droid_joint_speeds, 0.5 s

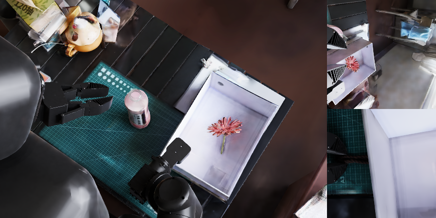R joints 10 -20 26 -99 -83 54 -66, 191 -134 16, 0 0 -100, -12 -99 0, 15. L joints 21 60 -44 -139 43 -1 28, 275 49 296, 73 -57 -39, -48 -82 31, 26. Camera 61 -255 1139, 29 20 -94, 56 -83 0

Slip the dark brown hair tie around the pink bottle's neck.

[0.08, -0.02, -0.04, -0.15, -0.10, 0.02, -0.13, 1.00, 0.00, 0.00, 0.00, 0.00, 0.00, 0.00, 0.00, 0.73]
